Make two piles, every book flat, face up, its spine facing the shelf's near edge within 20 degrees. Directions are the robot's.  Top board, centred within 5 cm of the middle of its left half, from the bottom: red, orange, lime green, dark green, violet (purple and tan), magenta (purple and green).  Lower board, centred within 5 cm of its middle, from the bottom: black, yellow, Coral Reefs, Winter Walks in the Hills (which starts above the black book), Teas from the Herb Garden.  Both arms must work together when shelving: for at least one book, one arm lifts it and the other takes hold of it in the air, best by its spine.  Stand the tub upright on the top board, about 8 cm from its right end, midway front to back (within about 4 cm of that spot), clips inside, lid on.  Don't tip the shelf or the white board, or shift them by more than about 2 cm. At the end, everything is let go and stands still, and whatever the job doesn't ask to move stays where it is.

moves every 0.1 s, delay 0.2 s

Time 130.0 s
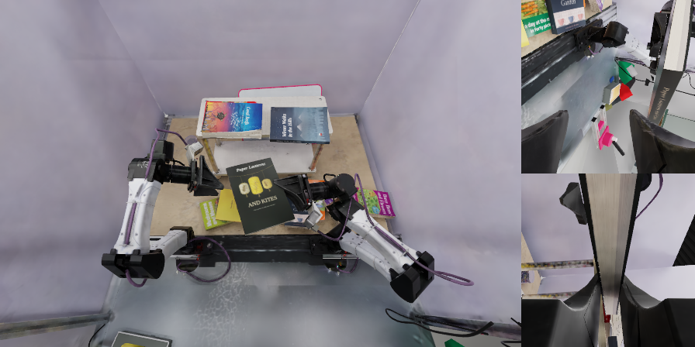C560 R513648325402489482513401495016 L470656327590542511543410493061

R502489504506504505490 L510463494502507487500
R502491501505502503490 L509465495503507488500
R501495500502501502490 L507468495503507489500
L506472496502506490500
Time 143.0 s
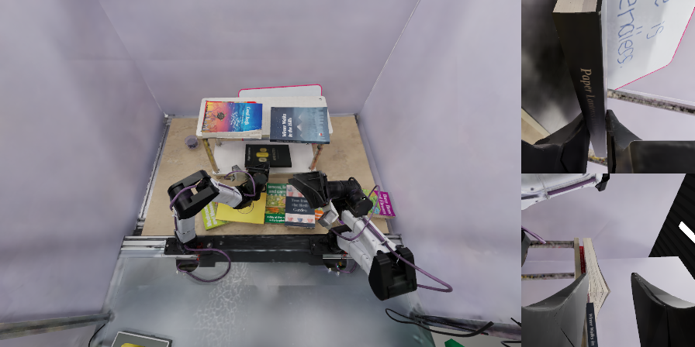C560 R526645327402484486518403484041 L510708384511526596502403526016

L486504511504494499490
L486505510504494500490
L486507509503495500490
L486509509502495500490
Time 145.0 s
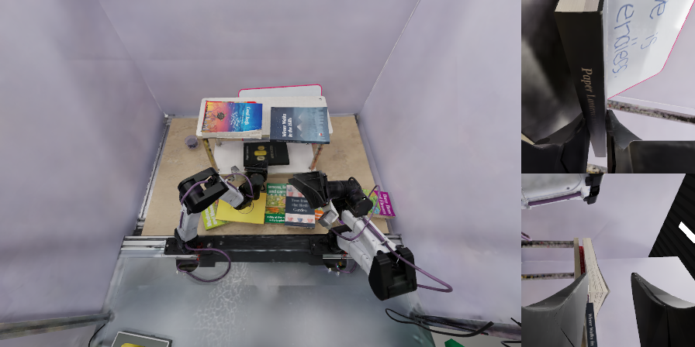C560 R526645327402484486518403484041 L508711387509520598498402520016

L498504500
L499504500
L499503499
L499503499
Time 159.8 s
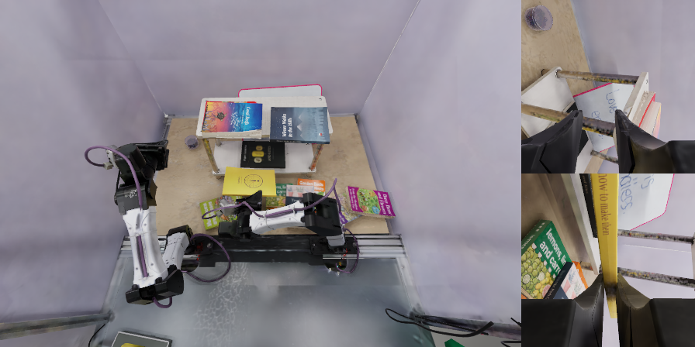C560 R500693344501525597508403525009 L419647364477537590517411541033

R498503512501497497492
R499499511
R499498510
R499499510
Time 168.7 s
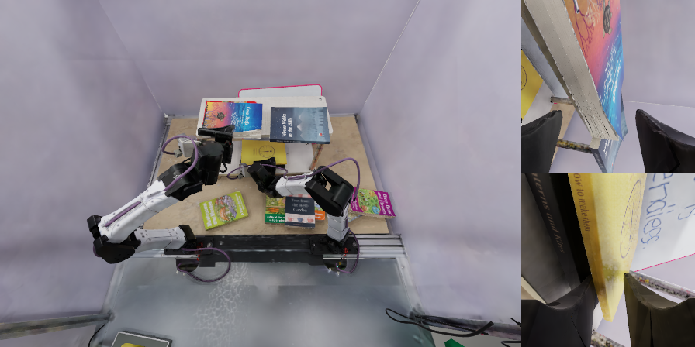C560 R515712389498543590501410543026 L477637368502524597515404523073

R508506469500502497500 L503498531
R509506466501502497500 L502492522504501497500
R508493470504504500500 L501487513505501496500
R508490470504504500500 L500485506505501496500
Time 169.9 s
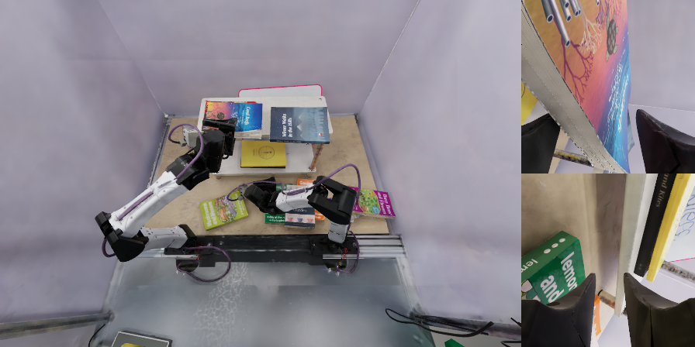C560 R515721367496553585496415552027 L478640378504527596516405526074

R505472506511505501500 L493475505506495489481
R504478505509504500500 L493474505506495490467
R504486504507503499500 L493474505506495491480
R503493502504502499500 L494476504506496492467
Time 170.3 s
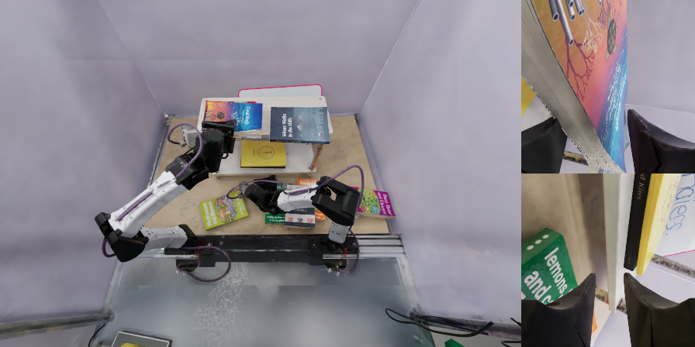C560 R515716368497548588499412548027 L478640378504527596513404526054

R502497501502501499500 L495478503505496493479
L495479503505496493466
L495485502503497496474
L495490502502497498476
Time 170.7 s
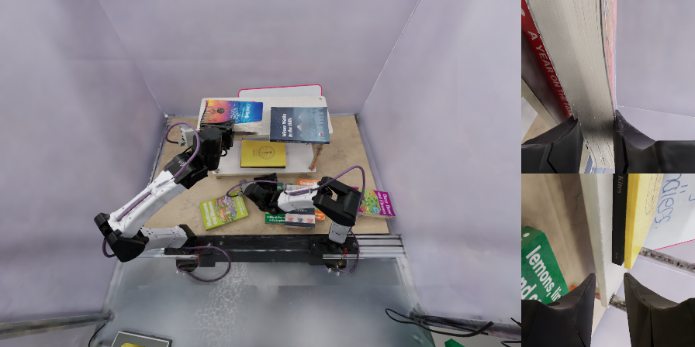C560 R516713369499544590499410544027 L477636379504524597508403524026

R500502500 L496490502502498498476
R499502500 L496490501502498498476
L496491501502498498490
L496490501502498498490
L496491501502498498490
L496491501502498498490
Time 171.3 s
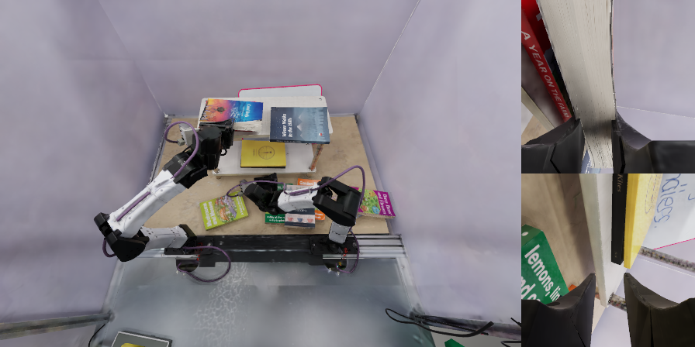C560 R516713369500543590499410543027 L477635379503524597507403523024

L496492501502498498490
L496493501502498498490
L496493501502498498490
L497494500502498498490
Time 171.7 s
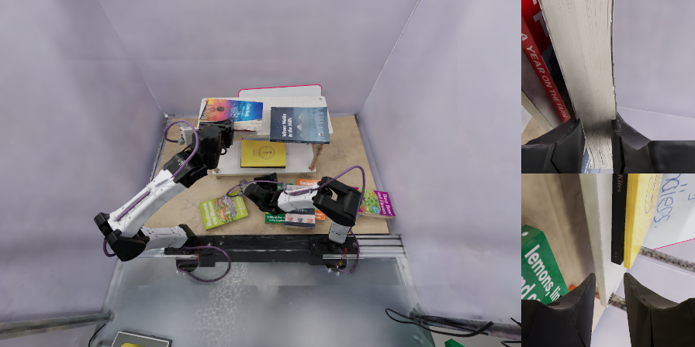C560 R516713369500543590499410543027 L477634379503524597507403523024

L497494500502498498490
L497494500502498498490
L498494500502499498490
L498495500
L499495500
L500495500
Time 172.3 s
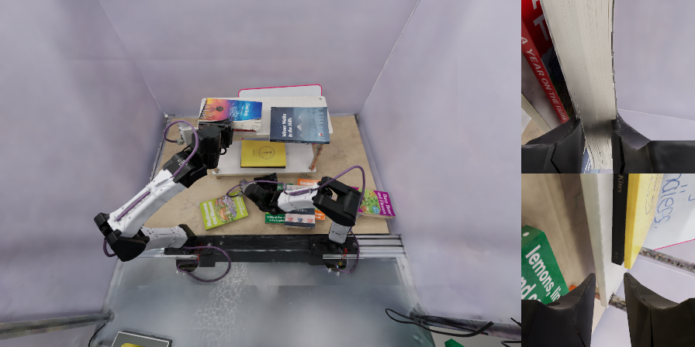C560 R516713369499544590499410544027 L476634379502523597507403523024

L500495500
L500495499
L500496499
L500496499
L501496499
L501497499
L501497499
L501497499
L501498499
hold
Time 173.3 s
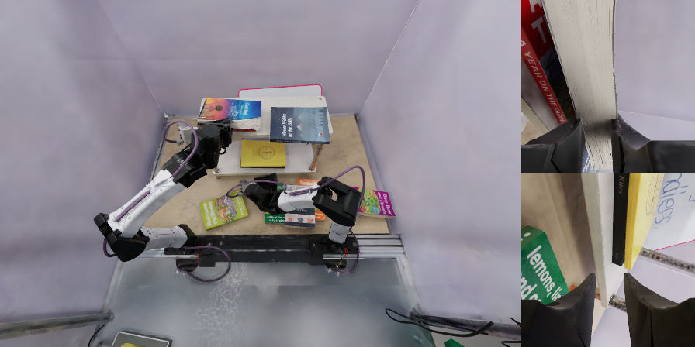C560 R516714369499544590499410544027 L476633379501522598506403522024

L502502500
L502503500
L502503500
L502503500
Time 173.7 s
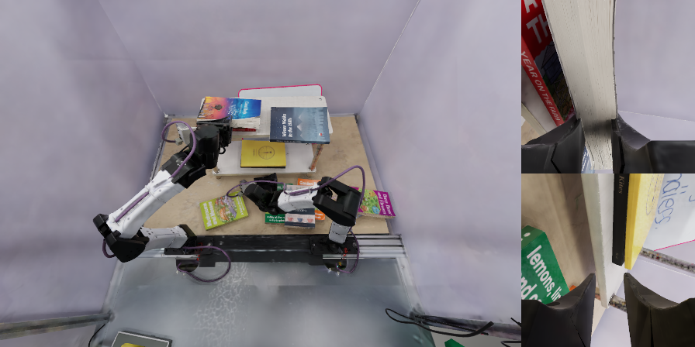C560 R516714369499544590499410544027 L476632379501521598505402521024

R504482499501493503505 L502488500
R509465497501486506505 L502473500
R513450496503480509508 L501464493500506500490
R512439497505476512505 L502462487500511499490
R509442499506474512508 L503479477499519500490
R508453497506472509505 L506492471498524502490
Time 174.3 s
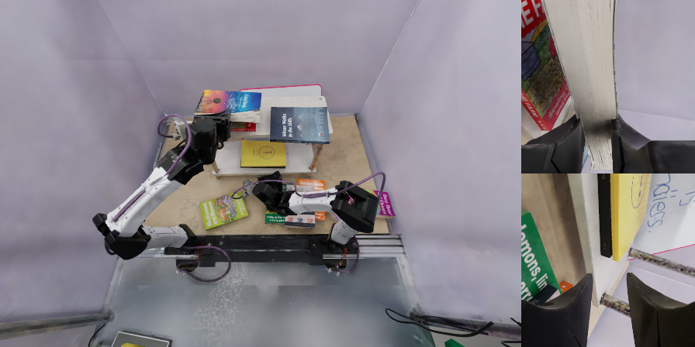C560 R519705367487543589500410544034 L476623379504518598502402518024

R502473496504478504500 L507500475497521503490
R501475494505478503505 L512501472498523502490
R500475492506476503500 L518505472498526502490
R506472491507476504507 L522510469497529502490
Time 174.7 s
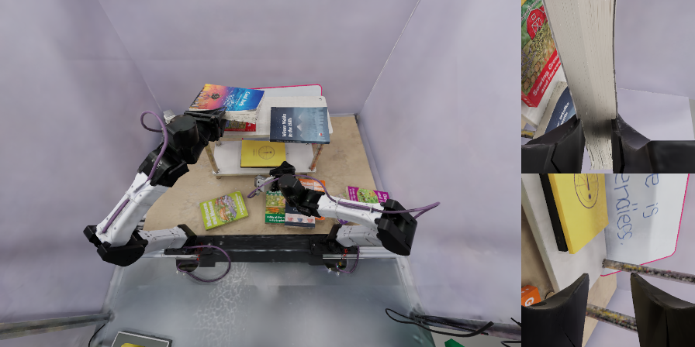C560 R524688367463534586504408538041 L474615372521516597501401516024

R508467489508476506500 L525512465497532501490
R502471487508476505505 L527513463498533501490
R499481485506476503500 L529513462498534501490
R497489485505478501500 L529513462498535501490
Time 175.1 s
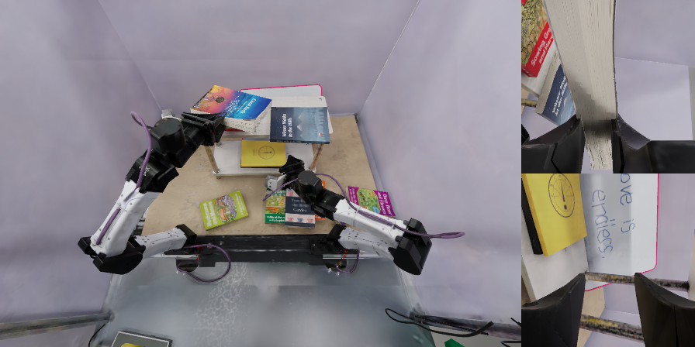C560 R529675366446522581507405531048 L477615364542515589503401515024

R496490484505479501500 L529511461499535500490
R496489484505480501505 L527510460499535500490
R497489484505481501505 L526509459500535499490
R497488484505482502506 L524506459501535498490
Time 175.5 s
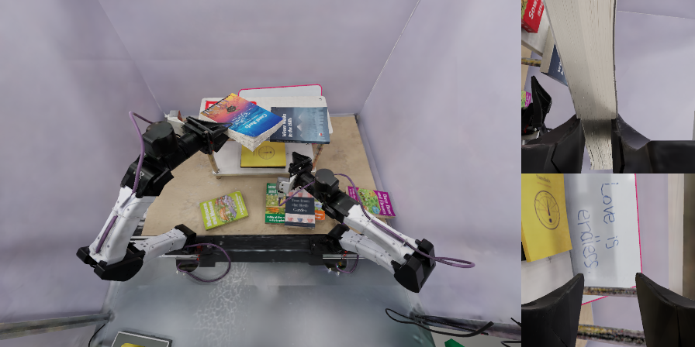C560 R531670364435516574507404527051 L481617356562516577506401515023

R497487483505482502500 L522505460501534498490
R496484482506482502500 L520504463501532498490
R497482481506483503500 L518503466502531497490
R497479480507482503505 L515505471501529498490
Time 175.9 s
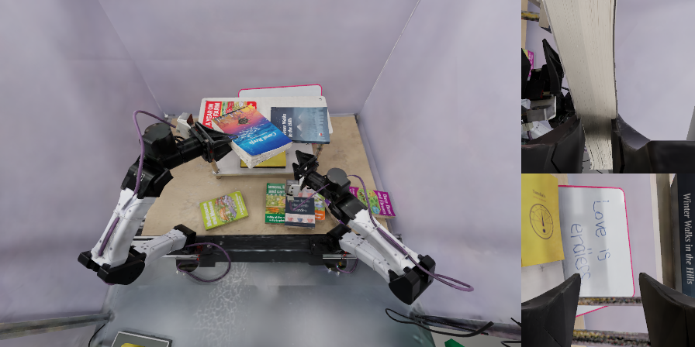C560 R533665361426511567508403524057 L486618347580515558508401515023

R497475479508482504505 L513509475501526498490
R497469476508481504506 L512511480500524499490
R496465474509480504500 L512514484499522500490
R496457468510478505500 L511516488498520501490
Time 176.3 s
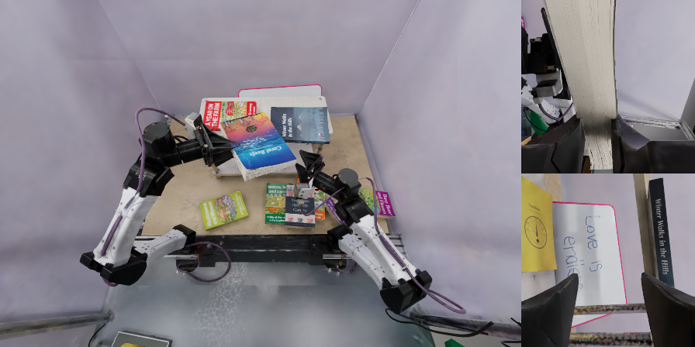C560 R535660357419504559510403521062 L488617339591510540507401511023

R496456464509476505500 L509517492497519501490
R494466469507480504500 L508517495497515502490
R491465466507478503500 L507519497496514502490
R489466463507477503500 L507520498496513502490
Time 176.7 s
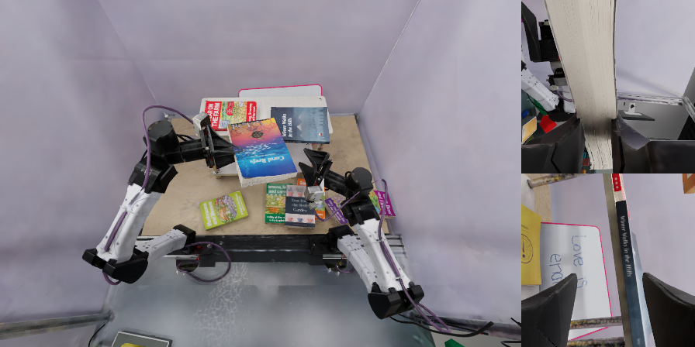C560 R537648351411496545512402514064 L491618336596508525506400508023

R491467466507479502500 L506520499496513502490
R490469467507480501500 L506522501495512503490
R488475469506481500500 L505522502495512503490
R489480472505483500500 L505523502494511503490
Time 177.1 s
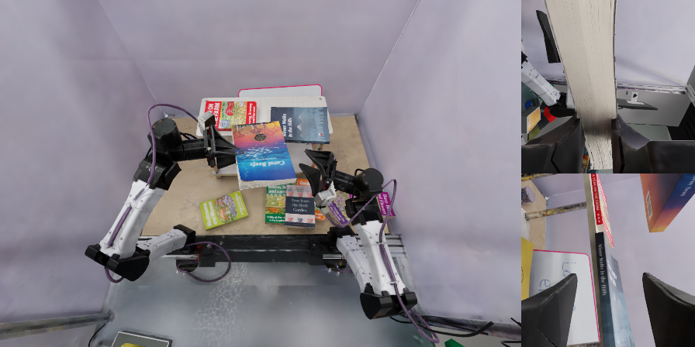C560 R535640343404491528512401510064 L491620336598507518506400506023

R491485478503485499500 L505523501494510503490
R493489484502488499500 L504521501493509503490
R495493490501492499500 L504521501493509503490
R497496495500495499500 L504522503493509503490
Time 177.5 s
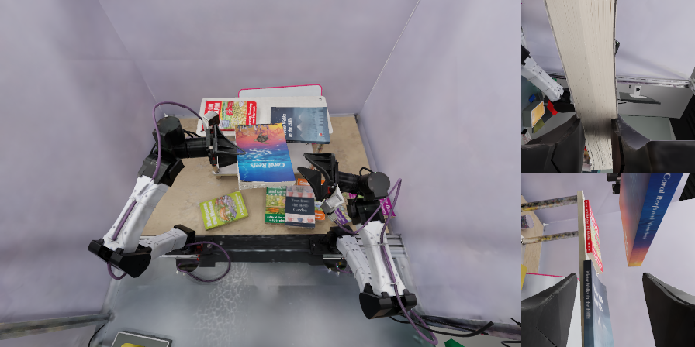C560 R532635336402490515511401507064 L492622337599508514507400505023

R498498498 L504524504493510503490
R499498499 L504525505492510503490
L504525504492510503490
L503523502492509503490
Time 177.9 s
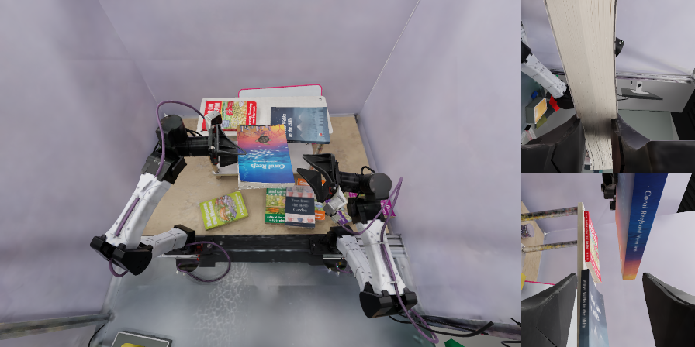C560 R531633334401491510510401506064 L493624338599508510507400504023

R499500502 L502520500493508503490
L501518498493507503490
L501517498492506503490
L501517498492506503490
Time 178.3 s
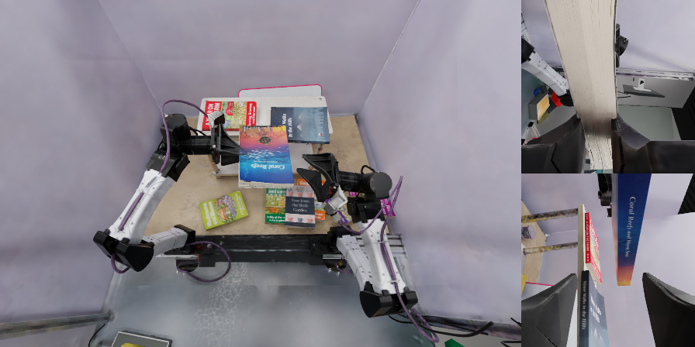C560 R531633334401491509510401507064 L493625339599508507507400503023

L501517499491506503490
L501516499492505503490
L501513499493503503490
L500508498495502502490
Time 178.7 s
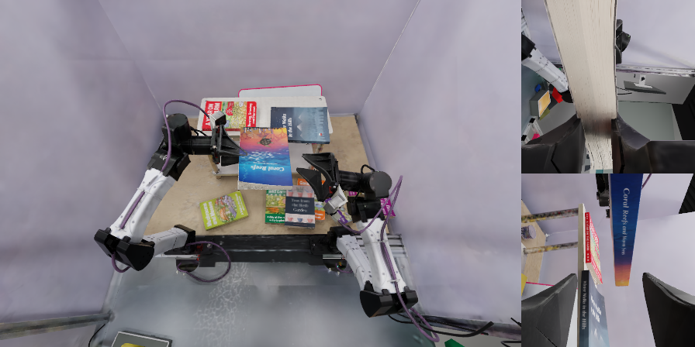C560 R531633334401491509510401507064 L494628339600508503508400505023

L499503497496501501490
L500501497
hold
hold
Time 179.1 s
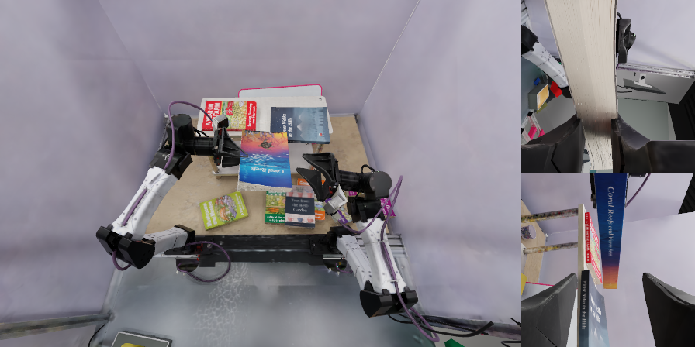C560 R531633334401491509510401507064 L494630339599510502510401509023

hold
L500498499
L500498499
hold
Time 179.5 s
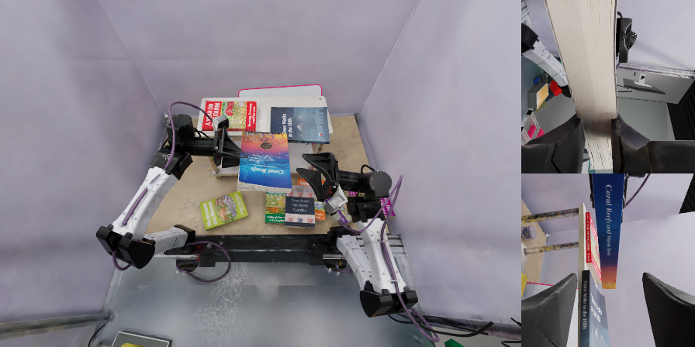C560 R531633334401491509510401508064 L494630339599510501510401510023

L500498499
hold
hold
hold
R491499501
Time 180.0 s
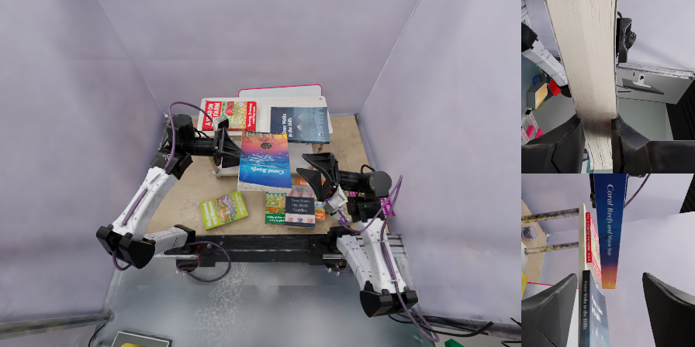C560 R531634334401491510510401508064 L494630339599510501510401510023

R483498503500501501500
R477497506
R479501514498506501500
R484505521497509500500
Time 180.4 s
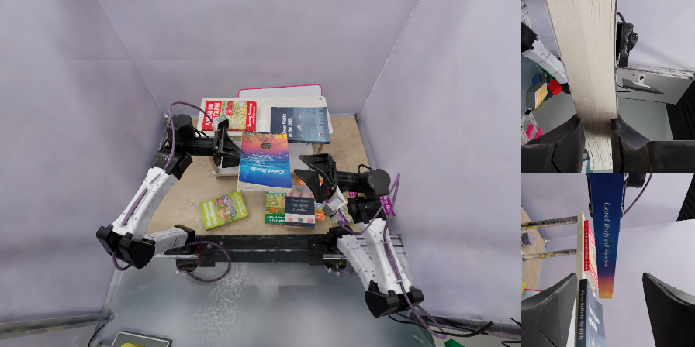C560 R528632332401490505510401506064 L494630339599510501510401510023

R491506520497510499500
R494502517499509500500
R495499513500507500500
R493498510500505501500
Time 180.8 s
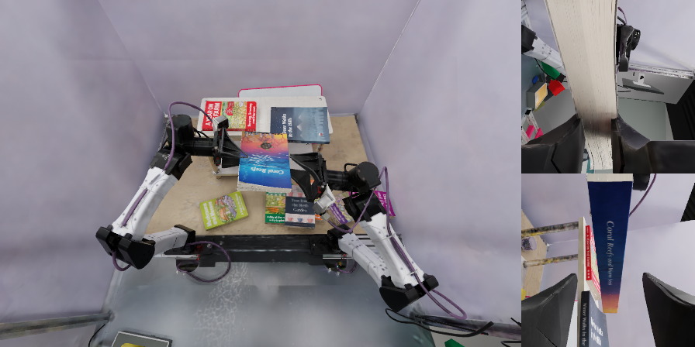C560 R522633334401491508510401509064 L493630339599510501510401510023

R492498509500504501500
R491498508500504501500
R492497507501504501500
R495496506501503501500
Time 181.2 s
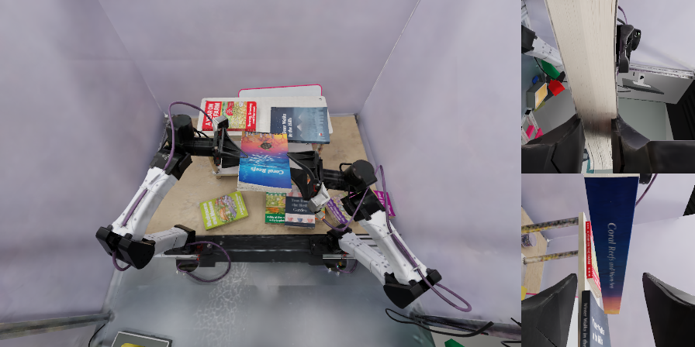C560 R520633335401491510510401510064 L493630339599510501510401510023

R498496506502503501500
R500495505502503501480
R500495504502502501480
R500495503502502501485
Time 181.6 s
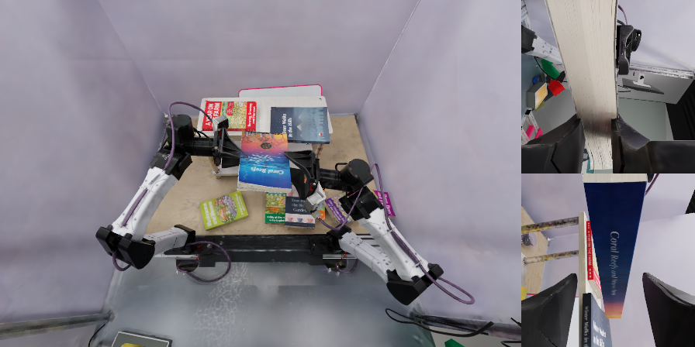C560 R518633336401491511510401511062 L493630339599510501510401510023

R500496502
R500497502
R500497501
R500497500
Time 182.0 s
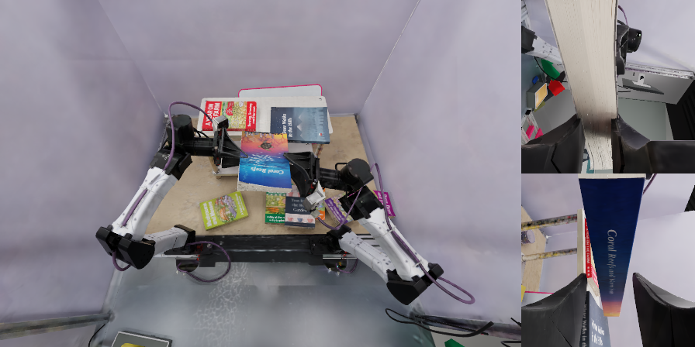C560 R518633337401491513510401510044 L493630339599510501510401510023

R500497500501500501478
R500497499501500501478
R500497499501500501484
R500497499
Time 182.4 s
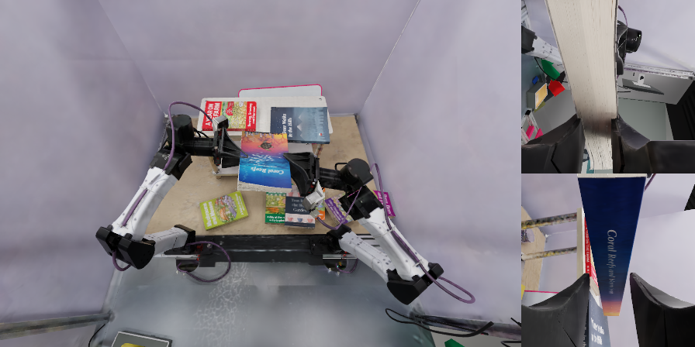C560 R518633337401491513510401510023 L493630339599510502510401510023

R500497499
R500498499
R500498499501499501477
R500498499501499501477
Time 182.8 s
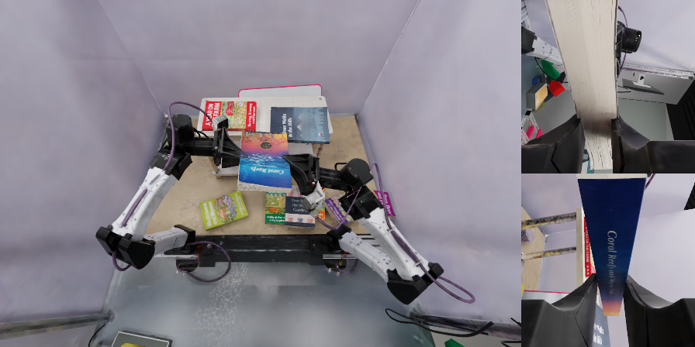C560 R518633337401491514510401510023 L493630339599510502510401510023

R500498499501499500478
R500498499501499500479
R500498499501499501479
R500498499
R500498499
R500498498
R500498498
R500498498
R500498498
R500498498
R500498498
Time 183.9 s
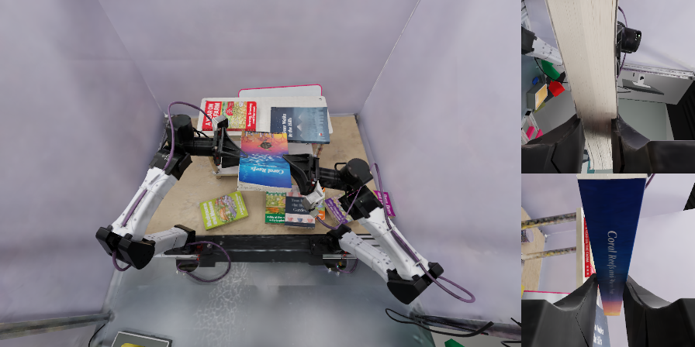C560 R518633337401491513510401510022 L493630339599510502510401510023

R500498498 L500500500500500500514
R500498499
R500498499
R501497500 L500502501499500501492
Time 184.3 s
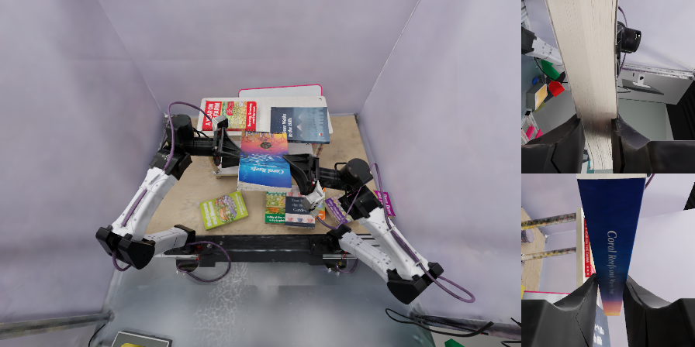C560 R518633337401491511510401511022 L493629339600510502509401509034

R502497501 L500503502499500501490
R502498502 L500504502498499501492
R501501503 L501504502
R501503504 L501504502
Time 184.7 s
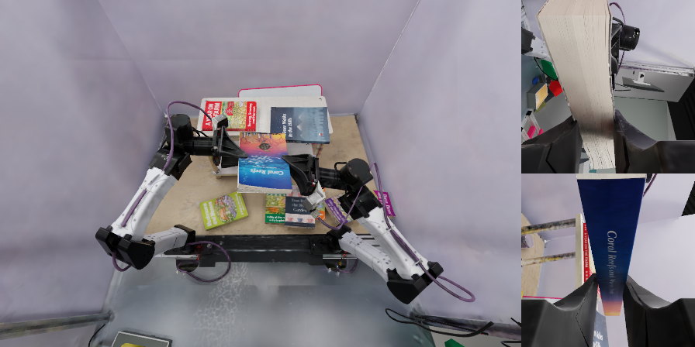C560 R517632336401490510511401509022 L493628338600509501509401508027

R501502504 L501504502
R501502503 L500504503498499501527
R501502503 L500504502498499501527
R501502503 L500504502499499501520
R501500502 L501504501
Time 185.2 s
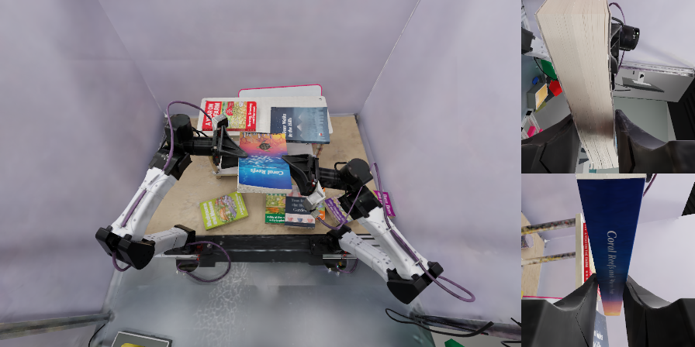C560 R517632336401490511511401510022 L493629338600509501509401508053

L501503501
L500502501
L500502501
L488501501
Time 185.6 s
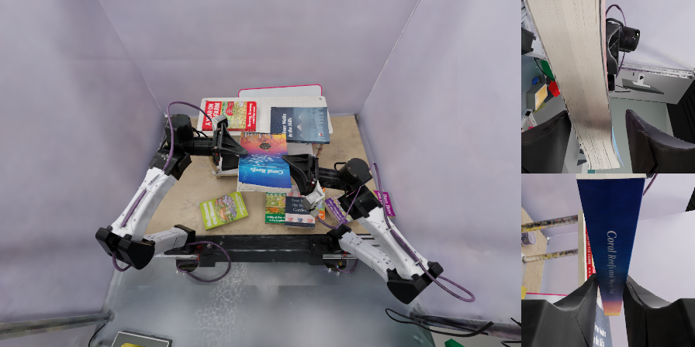C560 R518633337401491512510401511022 L493629339599510502510401509054

L476499500
L464498499
L459495494
R496508489498503498490 L471492487501505499500
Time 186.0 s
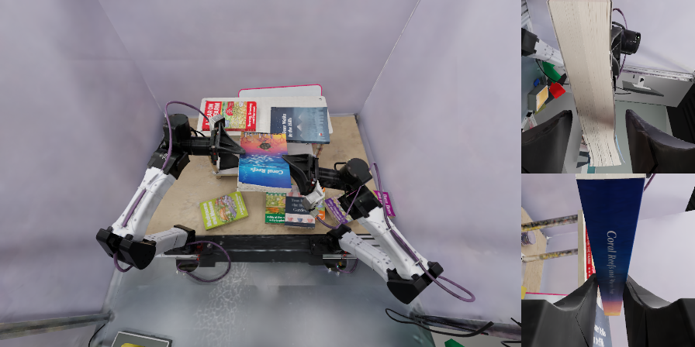C560 R518633337401491512510401511022 L490630341599511505510401511054

R492518478495507496490 L485492483502507499500
R492523475493508496490 L495495483501508499500
R494534483492512493490 L498496487500506499500
R497542504491520491490 L499496490500505499500
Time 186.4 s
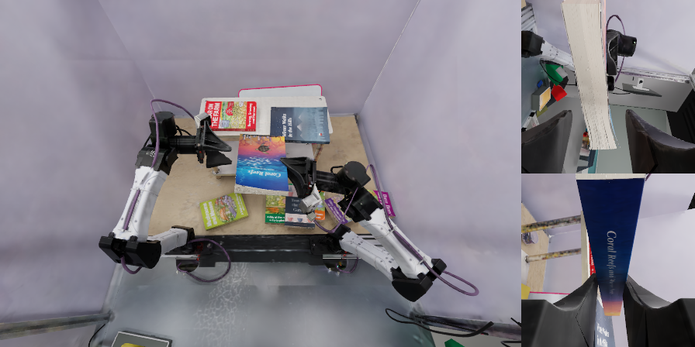C560 R515635333401493513509401512022 L481629342599511507511401510054

R499540517492523491490 L499495493500504498500
R497542524492526491490 L499496494500503498500
R498539529493527492490 L500497497
R498530535495530494490 L500498499
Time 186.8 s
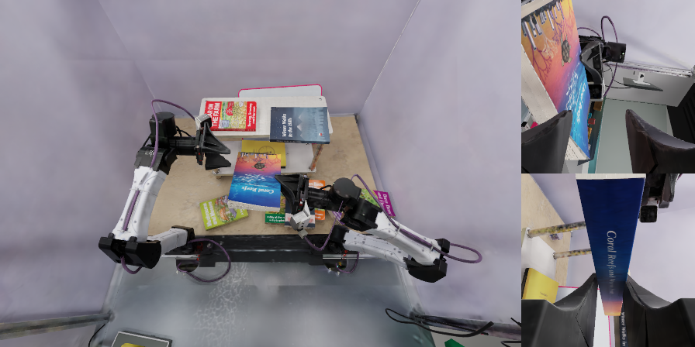C560 R512647327402503522501402520022 L481629340599511504511401510054

R497524536496531496490
R498514538497531500490
R498507540499531503490
R499498541501531506490
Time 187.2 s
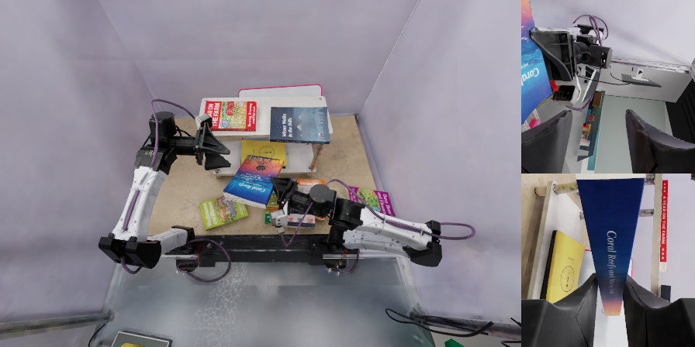C560 R510664336414523545488404526022 L481628339599510502510401510054

R497493541502531507490
R496492540503531508490 L500502500
R496488539504530509490 L500503500
R496482540506531511490 L500503501
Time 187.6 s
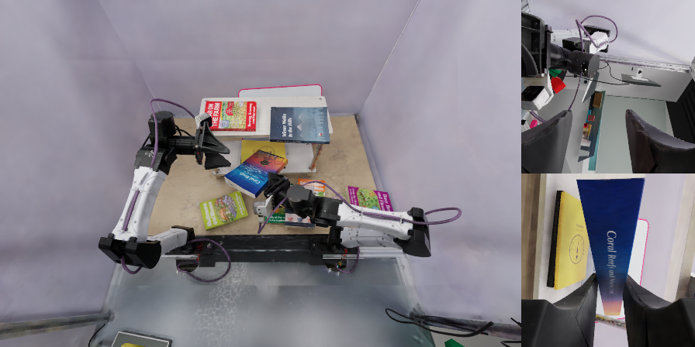C560 R509676348435533568484406530022 L481627339600509502509401509054

R496478541507531512490 L500503501
R497479541508532511490 L500502501
R500484542508533510490
R502489541508533508490
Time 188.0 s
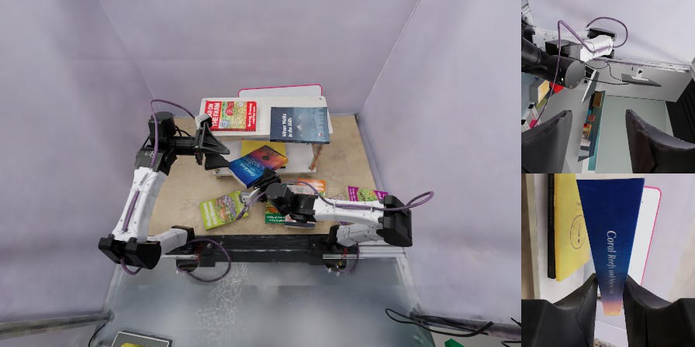C560 R506680357452533581486406530022 L481628339600510502509401509054

R503493540508533507490
R504495539509533505490
R506496537509533504490
R507499536510534503490
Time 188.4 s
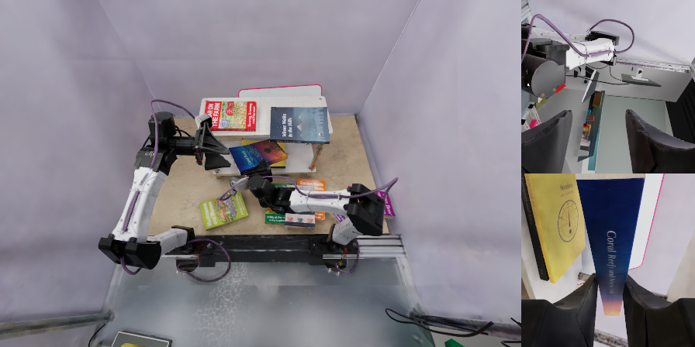C560 R503684371479529593492404528022 L481628339600510502509401509054

R509501535511534502490
R511510528510527503490
R513518520508520503490
R514517510507514503490
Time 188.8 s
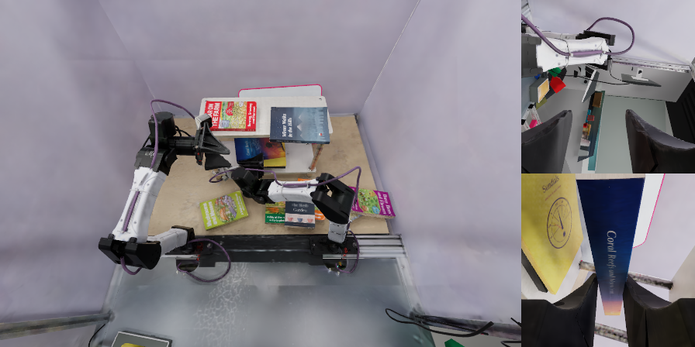C560 R501690383504523597496403523022 L481628339600510502509401509054

R512515507506510504490
R510514504505508503490
R511514503504507502490
R512514502503506500490
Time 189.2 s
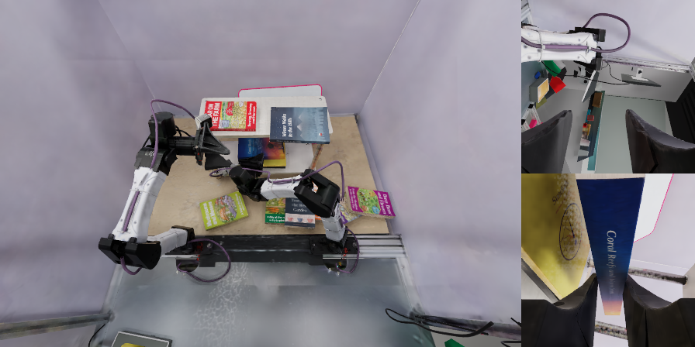C560 R502698386510520597500402520022 L481628339600510502509401509054

R512512501502506499490
R511510501502506498490
R510508501501505498490
R510507501501505498490
